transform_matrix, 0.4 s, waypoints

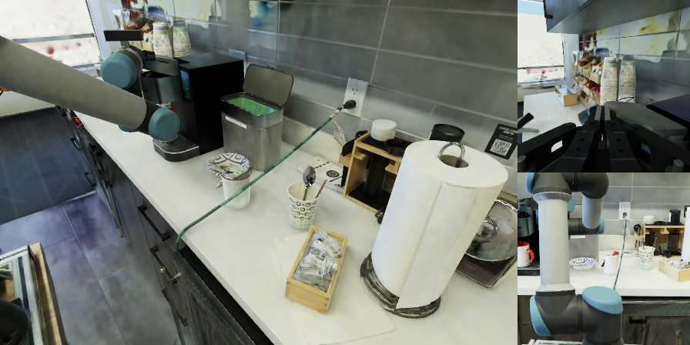R 572 406 376, 50 87 -3, 87 -50 -1, 1. Camera 225 -577 555, 55 63 -55, 75 -66 1
matrix: 0.024 0.865 0.501 0.572 0.023 -0.501 0.865 0.406 0.999 -0.010 -0.032 0.376; gripper: 0.001

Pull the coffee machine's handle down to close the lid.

matrix: 0.022 0.865 0.501 0.562 0.026 -0.501 0.865 0.407 0.999 -0.006 -0.033 0.360; gripper: 0.000
